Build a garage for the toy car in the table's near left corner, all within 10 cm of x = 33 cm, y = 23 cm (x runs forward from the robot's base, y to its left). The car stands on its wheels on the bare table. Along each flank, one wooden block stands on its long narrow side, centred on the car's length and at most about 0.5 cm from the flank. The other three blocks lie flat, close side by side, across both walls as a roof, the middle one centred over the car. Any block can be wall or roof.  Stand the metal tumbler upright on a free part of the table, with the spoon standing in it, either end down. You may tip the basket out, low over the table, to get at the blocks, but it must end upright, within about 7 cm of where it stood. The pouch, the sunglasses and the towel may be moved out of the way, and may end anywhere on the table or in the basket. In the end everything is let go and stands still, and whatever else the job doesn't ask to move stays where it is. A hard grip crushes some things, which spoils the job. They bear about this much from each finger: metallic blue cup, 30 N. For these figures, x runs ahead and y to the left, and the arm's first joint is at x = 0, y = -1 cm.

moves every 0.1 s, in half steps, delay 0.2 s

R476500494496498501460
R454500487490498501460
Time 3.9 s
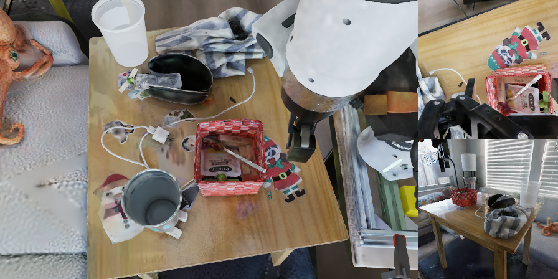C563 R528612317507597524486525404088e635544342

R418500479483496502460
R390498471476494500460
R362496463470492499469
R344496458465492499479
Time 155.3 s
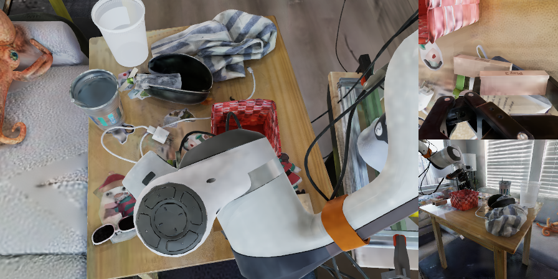C563 R482659300496594535509535407074e589552316

R502500499500500500460
R502500499500500500460
hold
hold
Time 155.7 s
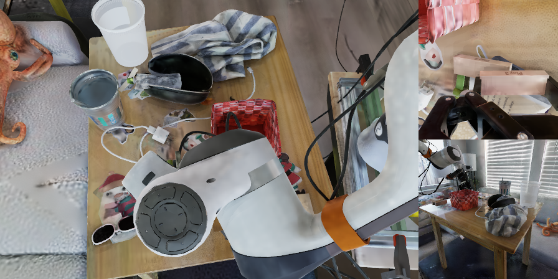C563 R482659300496594535509535407074e589552316

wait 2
R502474496
R502450493
R532426485493500498490
R564406482487500498490
R614414478479500497490
R655432477469500495490
R686456476462500493490
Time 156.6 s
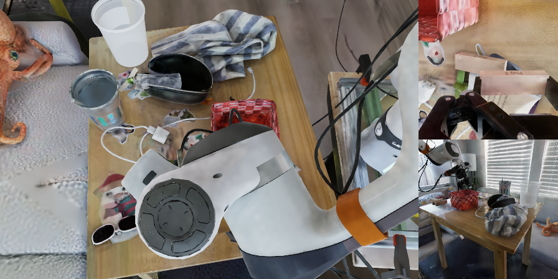C563 R484652297495594533510533406074e591549323

R703472477457498490490
R702476476454498490490e506530805
R693476478455498491490e510554777
R658494487464500495490
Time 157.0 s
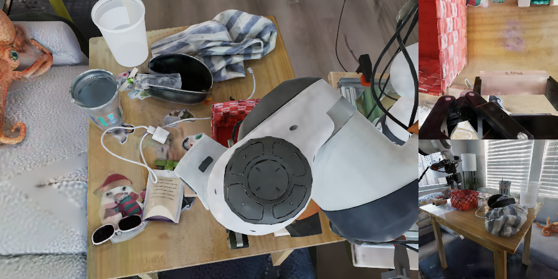C563 R505645292496598520512520403074e596543352

R627514493472500495490
R581532501485502498490
R542542506492502499490
R517542507
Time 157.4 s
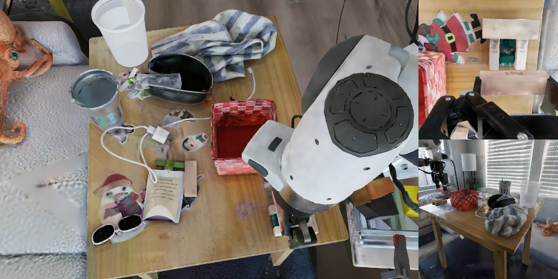C563 R527643288500600502514502401074e597548380

R504540507
R498530507503506503490
R494522508504506502490
R494516508504506502490
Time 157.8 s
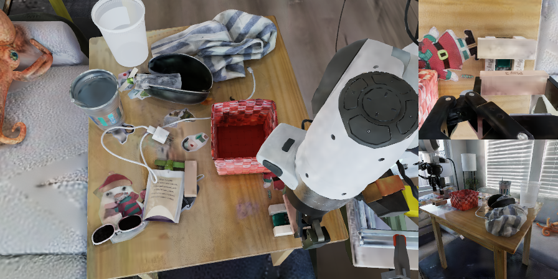C563 R532647288500600499516499401074e598550385

R491514508504506502490
R491514508504506502490
R491514508504506502490
R492512507
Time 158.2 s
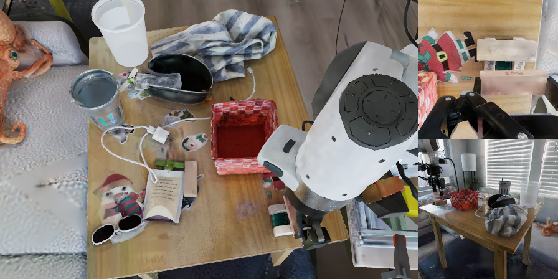C563 R532648288500600499515499401074e597550385

R497508503
hold
hold
hold
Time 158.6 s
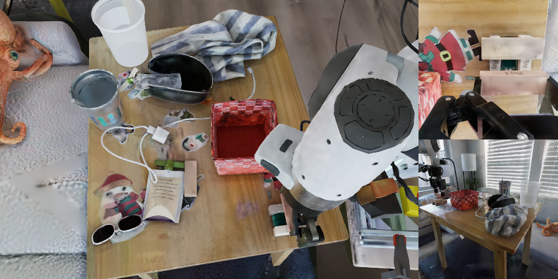C563 R531649290499600500513500401074e597550385

hold
hold
hold
R500506500
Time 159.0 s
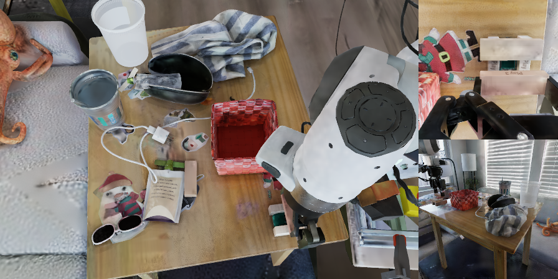C563 R531650289499600500513501401074e597550384

R500512500
R500520500
R500524500
R501520502
R504518502
R507518502
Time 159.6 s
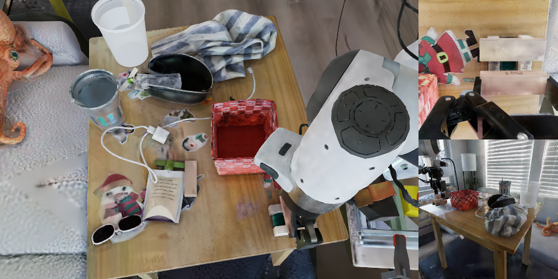C563 R531652289499600500513500401074e596550384

R508514501
R511514501
R513512502
R510510502
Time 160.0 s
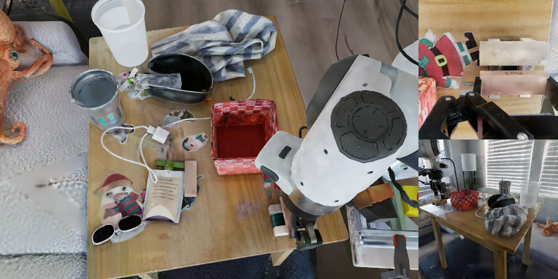C563 R531654289499600500513500401074e596550383

R507506502
R506504500
R504502502
R504502502
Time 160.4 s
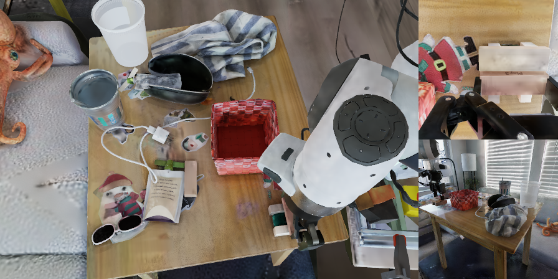C563 R532655289499600500513500401074e596550383

hold
hold
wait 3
R500498503500500500515
R500498503500500500515
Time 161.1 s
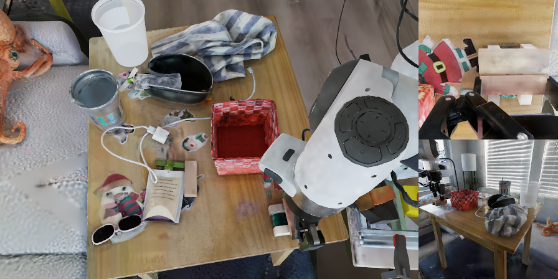C563 R533655289499600500513500401074e596550383

R500498500500500500515
R500498500500500500509
hold
hold
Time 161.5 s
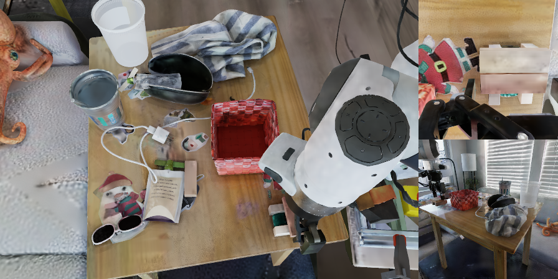C563 R533655289499600500513501401089e597550383

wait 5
R501486502
R501472502
R501448502
R500426503
R454434508500502494500
R410450512501504492500
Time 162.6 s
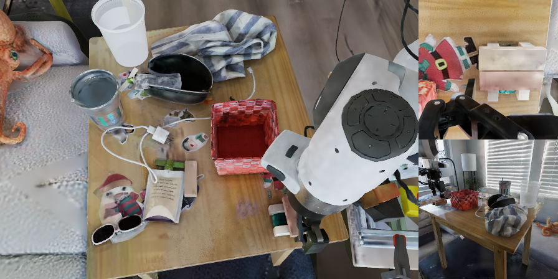C563 R533652289498600500513500401088e597550385

R374470517501506486500
R354484515502504485500
R343488512507502486500e437470369
R338488508511502488500e439468341
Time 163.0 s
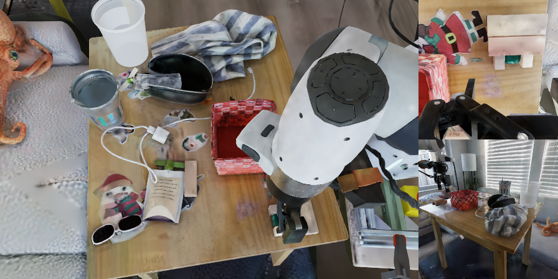C563 R521645292501600497509497400088e595550384

R346486509512500490500
R381480506512500495500
R389470509511498498500
R414468508510498499500
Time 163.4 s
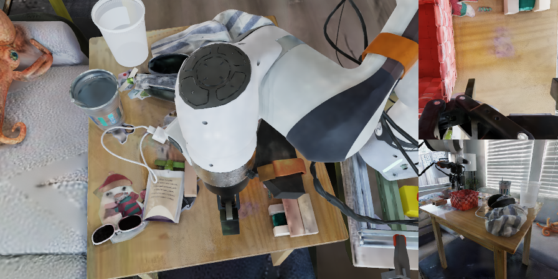C563 R498647295509599496505495400088e584549370

R425484539507498496500
R433498569503500492500
R448512590502500490500
R461520592502500490500
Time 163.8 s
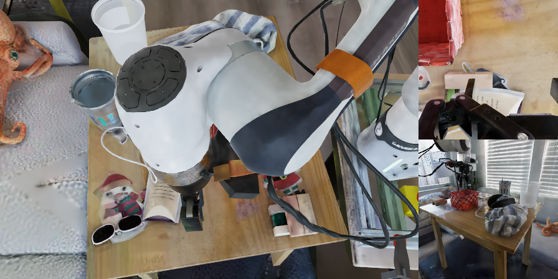C563 R488646298509600500503499400088e579549362

R482536558499496493500
R495546525500494494500
R501544504500492497500
R503542495500494500500e488504492
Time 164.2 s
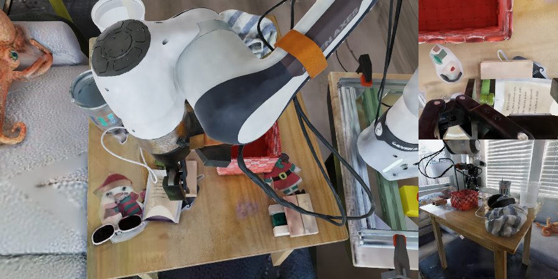C563 R482651311513599500500500400088e576551365

R501536492e493500485
R498530494
R496516495
R495506497
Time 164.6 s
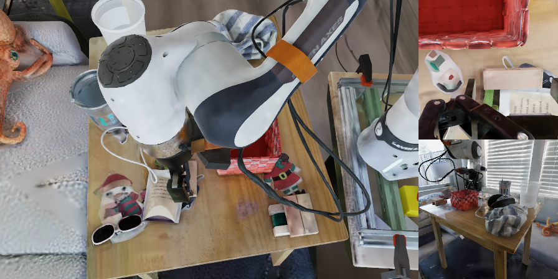C563 R484657311515599499501499400088e573553367

R493500498
R490498498
R492498499
R492498499
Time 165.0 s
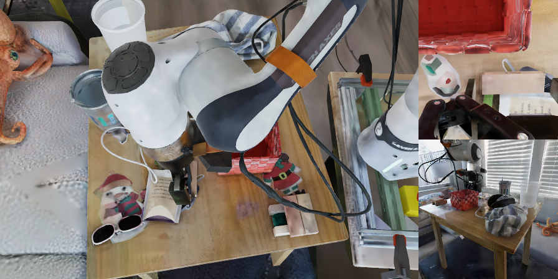C563 R484659311515599499501499400088e573553367

R492496499
R494494502
R495492504
R497492505
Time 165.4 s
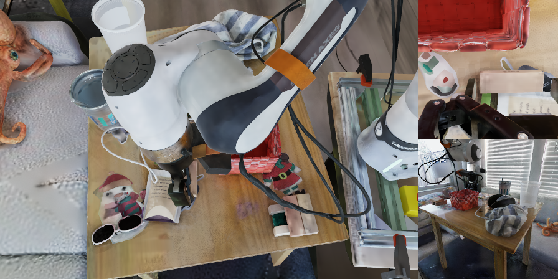C563 R484660310515599499501499400088e573553366

R498494504
R498496501
hold
hold
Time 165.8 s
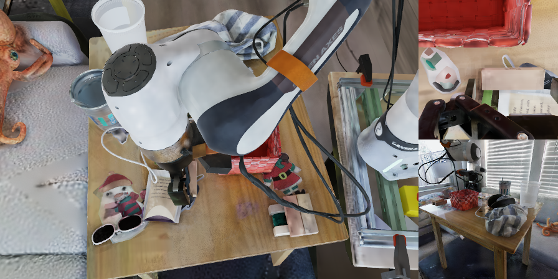C563 R483659311513599500502500400088e573553365

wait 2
R505506496
R506512495
R506514495
R507520496
R507524496
R507524496
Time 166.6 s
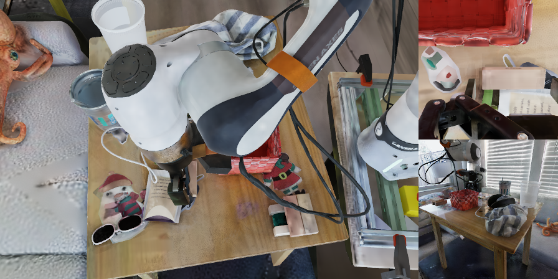C563 R483659311513599501503501400088e573553365

R505522493
R503518495
R502514493
R502512493
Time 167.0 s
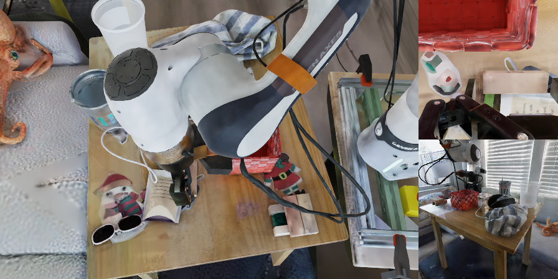C563 R484661311514599501503501400088e573553365

R502512493
R500512494
R500512494
R500508497
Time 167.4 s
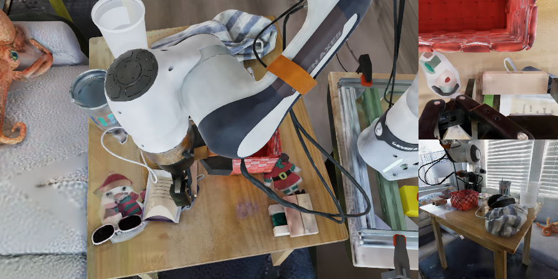C563 R484661311514599501503500400088e573553365

R500504497
R500502500
hold
hold
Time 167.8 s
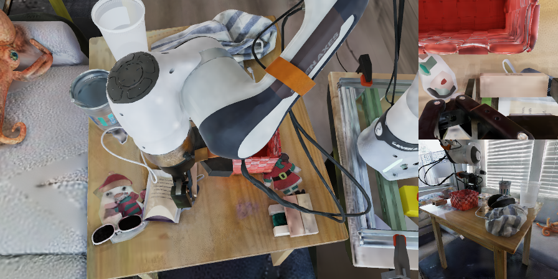C563 R484663310514599500503499400088e572553366

hold
R500498500502502499460
R500498500502502499460
R502498499500500500460
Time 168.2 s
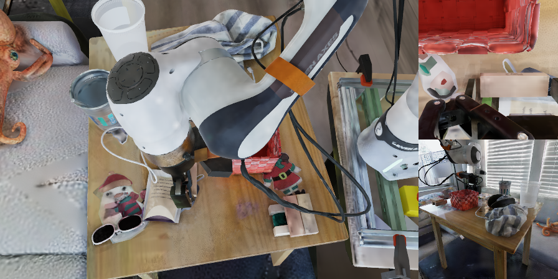C563 R484663310514599500502500400088e572554366

R502498499500500500460
R503498500500500500460
R501498502502500499460
R501500502502500499460
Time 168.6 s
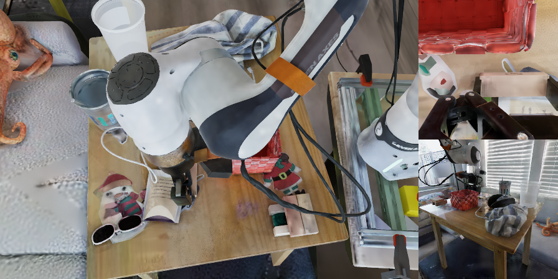C563 R484662310514599500502500400074e572554366

hold
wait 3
R500474500
R498450501
R499416490
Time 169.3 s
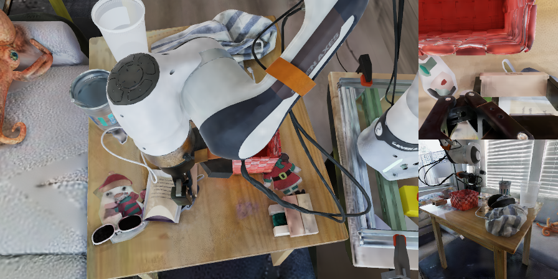C563 R484662310514599501502500400074e572553366

R501388480
R520392440498496501490
R536404405500492500490
R578434401500490500490
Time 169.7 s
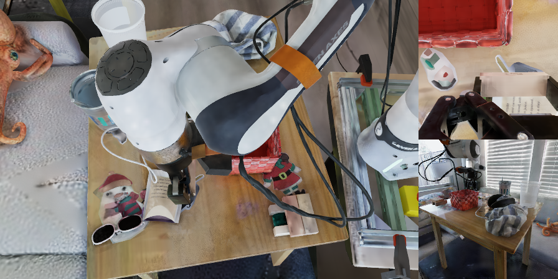C563 R483653308514599500502500400074e574552364

R610456410502490499490e619444378
R619486447503494497490e600454442
R601498489508494503490
R610514508508492503490
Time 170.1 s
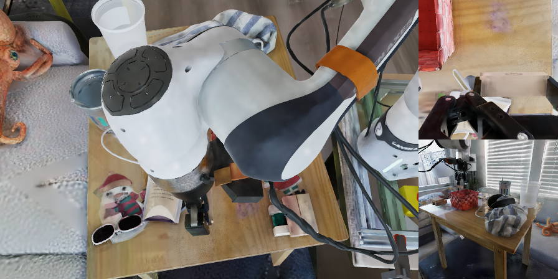C563 R494641291516599497506496400074e580548359

R620514504501494502490
R631506495496494501490
R614512488490494501490
R594522490487496501490
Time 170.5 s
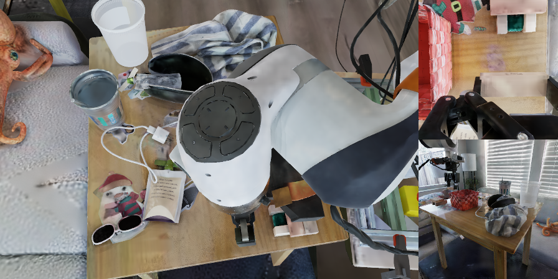C563 R511643290514599507510505401074e591545359

R558532497489498499490
R530538498489500499490
R511536498490500501490
R502532496493500501490
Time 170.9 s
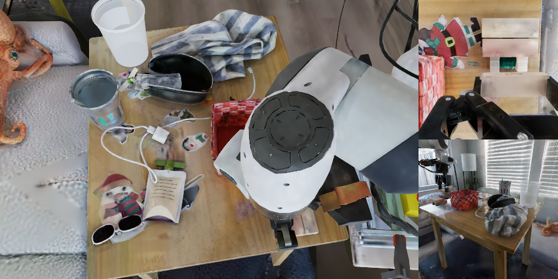C563 R525646289515599505513503401074e592546371

R499524496
R496516495
R493510495
R493508495e495504507
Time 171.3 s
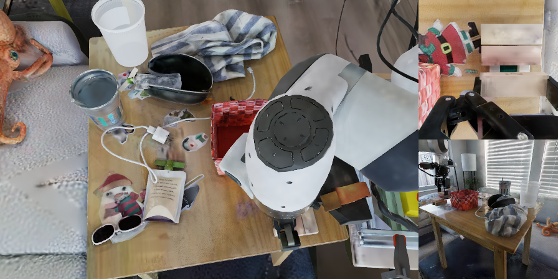C563 R526649289515599504513502401074e592547372

R493506495e495504507
R495506494
R498504494
R500504494
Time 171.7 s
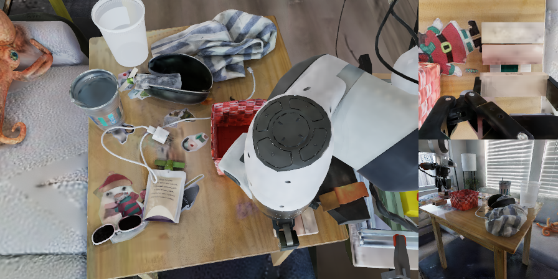C563 R525650289515599503513502401074e592547372

hold
hold
hold
hold
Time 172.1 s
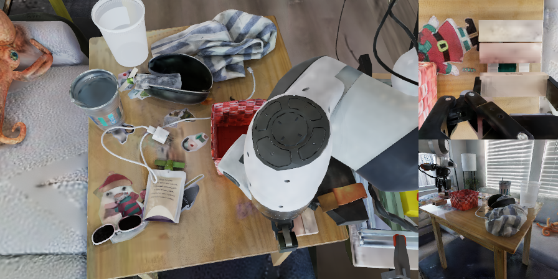C563 R525650288514599502513501401074e592547372

hold
hold
hold
hold
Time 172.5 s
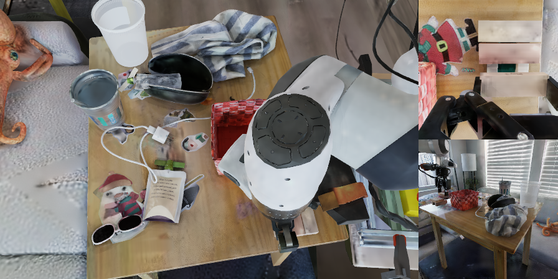C563 R525650288515599502513500401074e591547373

R498506501
R497514503
R497520503
R496524501
R497518500
R498518501
R501518502
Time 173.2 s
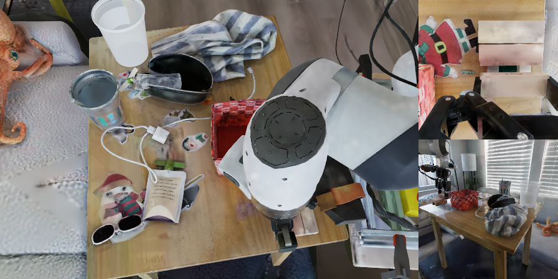C563 R526652288515599501512499401074e591547373

R500516503
R503516503
R505514503
R503510503
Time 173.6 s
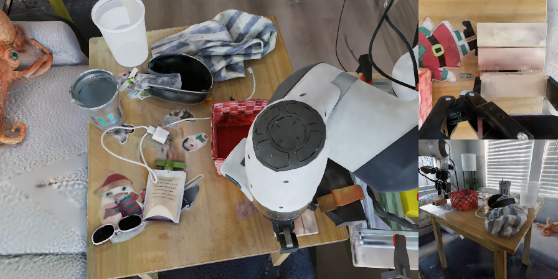C563 R526654288515599501513499401074e591547373

R500506503
R497504503
R497502503
R497502503
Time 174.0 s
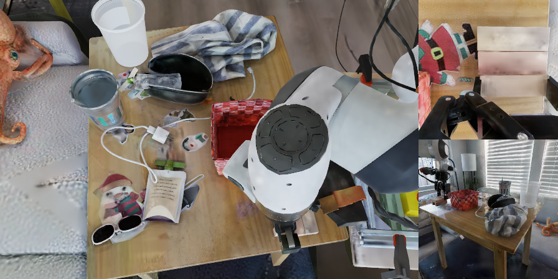C563 R527656288515599501513499401074e591547373

R497502503
R497502503
R497500503
hold
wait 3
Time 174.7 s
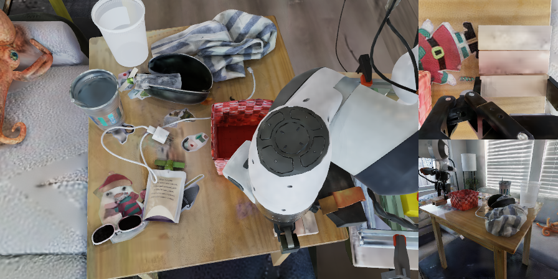C563 R527656288514599502513500401074e591547372

hold
hold
R500500500500500500515
R500500500500500500515
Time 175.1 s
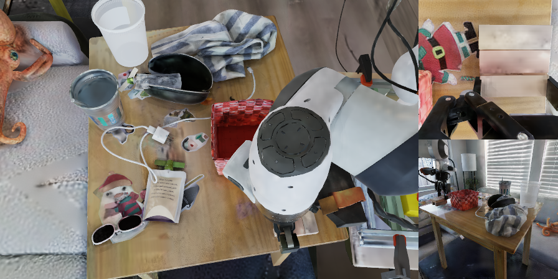C563 R527656289514599502513501401074e591547372

R500500500500500500515
R500500500500500500508
hold
hold
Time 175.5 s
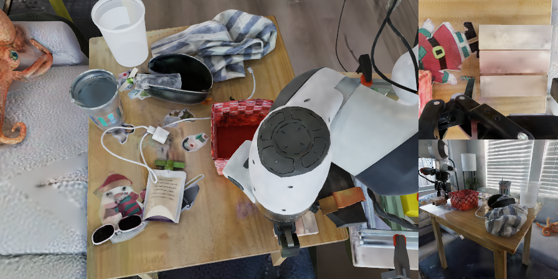C563 R527656289514599502513501401089e591547372

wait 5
R499486498
R499472498
R496446498
R496424501
R501390526498500504500
R507364547498502510500
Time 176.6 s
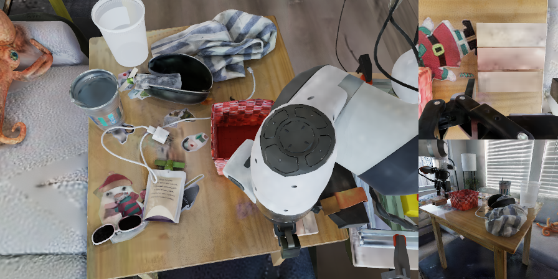C563 R526653288513599502513501401088e592547373

R511354565498502515500
R515352572493502517500
R517370568492500515500e539552615
R518390561495500512500
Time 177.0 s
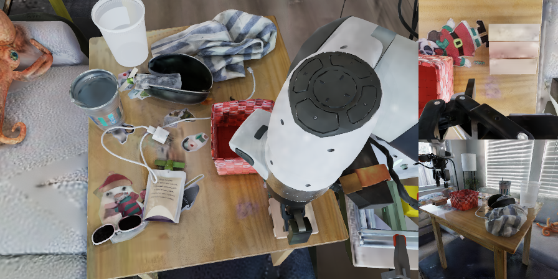C563 R526636292507600503512502401088e597549381

R515432542497500508500
R512464526
R507488515
R506500510
